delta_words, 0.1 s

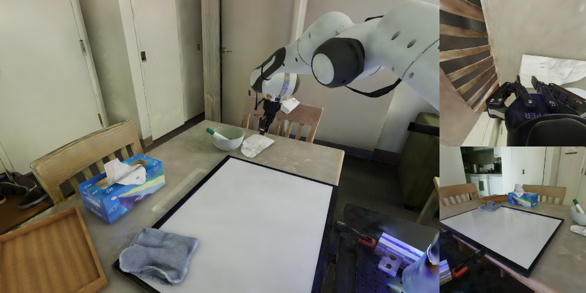R 215 458 1021, -13 99 10, -57 1 -82, 38. Camera 508, 0 47 88, 100 0 0

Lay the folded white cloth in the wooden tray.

R right 1 down 9 away 6 cw 4 close 1
